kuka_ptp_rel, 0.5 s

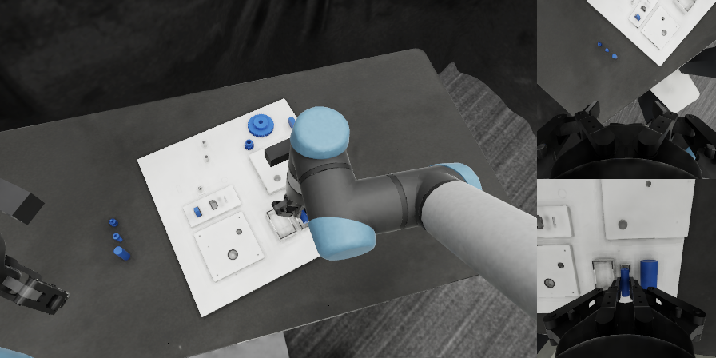R joints -185 -88 134 -137 -90 -16, 402 -152 62, 1 0 -100, 18 -98 0, 14. L joints -205 -117 116 -88 -90 17, 323 247 299, -2 0 -100, -66 -75 1, 85. Camera 161 -8 774, 41 -13 -90, -28 -96 0

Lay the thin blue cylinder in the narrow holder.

R: PTP_REL {A1 0.01, A2 1.28, A3 0.79, A4 -2.06, A5 0.00, A6 0.01}
R: GRIP(0.0)
L: GRIP(84.6)
